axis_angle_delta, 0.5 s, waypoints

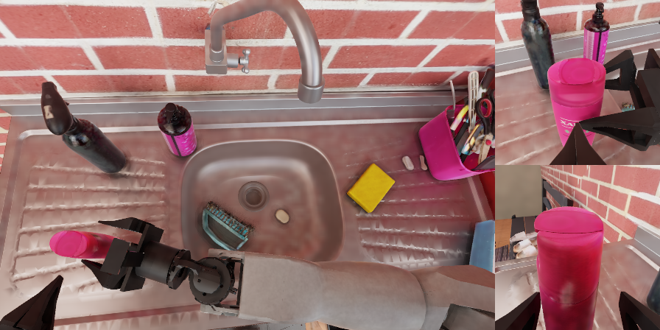R 392 284 154, 36 92 -17, 93 -37 1, 63. L 334 322 196, 87 -33 -37, -35 -94 0, 0. Camera 349 82 662, 30 -13 -94, -10 -99 10

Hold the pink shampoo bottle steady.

right position: 0.1 1.7 -0.2; rotation: -0.70 0.45 0.55 0.9; gripper: 6.4
left position: 0.0 0.1 0.0; rotation: -0.48 -0.27 0.83 0.4
